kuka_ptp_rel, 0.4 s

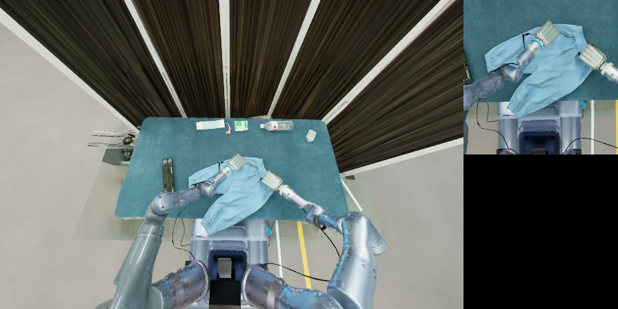R joints 39 -84 -4 -65 -104 53 -19, 380 -228 8, 1 1 -100, 52 85 1, 0, tips -13 99 106, -30 105 132, -33 76 90, -45 76 72, -61 78 61. L joints -76 -112 -20 -50 46 25 53, 468 -39 7, 0 -1 -100, 65 -76 1, 0, tips -7 97 105, 9 107 133, 18 76 89, 32 78 74, 50 79 67. Camera 227 -7 858, 36 1 -93, 3 -100 0

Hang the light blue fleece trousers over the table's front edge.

R: PTP_REL {A1 6.06, A2 -3.51, A3 1.58, A4 5.53, A5 1.77, A6 -4.08, A7 4.44}
L: PTP_REL {A1 5.65, A2 5.91, A3 5.18, A4 -9.17, A5 4.31, A6 4.69, A7 -3.70}
